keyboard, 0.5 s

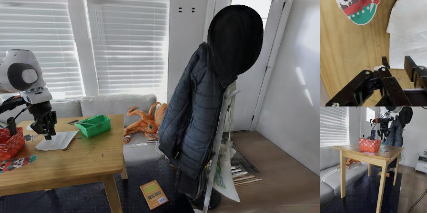R -473 384 570, 5 100 -1, -9 1 100, 30. Camera 463, 0 39 92, 100 -1 0

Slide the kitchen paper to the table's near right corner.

> d3 f5 j1
